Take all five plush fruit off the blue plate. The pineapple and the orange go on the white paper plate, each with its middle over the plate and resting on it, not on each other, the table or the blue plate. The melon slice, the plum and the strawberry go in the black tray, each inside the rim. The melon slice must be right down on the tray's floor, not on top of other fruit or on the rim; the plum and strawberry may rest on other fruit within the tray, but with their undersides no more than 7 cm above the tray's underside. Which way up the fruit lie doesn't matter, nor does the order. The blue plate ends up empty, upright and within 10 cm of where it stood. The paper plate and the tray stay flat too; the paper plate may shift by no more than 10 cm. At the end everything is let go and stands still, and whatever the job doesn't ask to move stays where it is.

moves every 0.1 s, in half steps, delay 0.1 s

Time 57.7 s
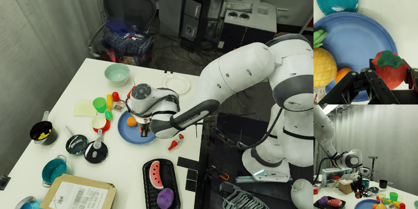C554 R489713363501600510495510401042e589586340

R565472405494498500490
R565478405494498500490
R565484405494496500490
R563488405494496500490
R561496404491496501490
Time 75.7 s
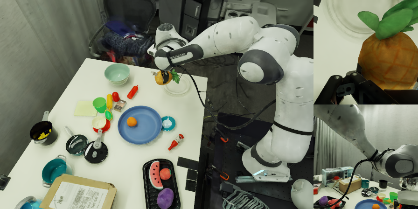C554 R513711451501600506521505402076e587596368

R559510565493500502490
R555520565493500502490
R551536566
R547548565
R544554562496500501490
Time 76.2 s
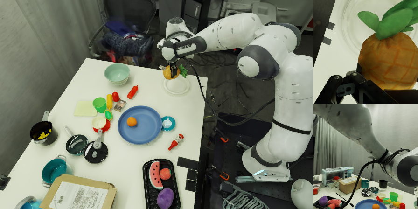C554 R525713463501600503521502402076e589598374

R534566552
R522570544
R509558532499502504490
R499554523
R493548517
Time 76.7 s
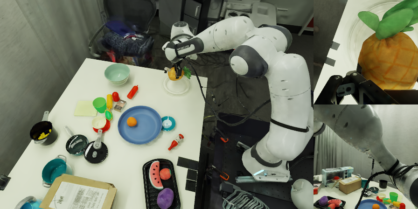C554 R532724471502600499521499402076e587604380

R490542512
R491538510
R491526510
R491522510
R491518510
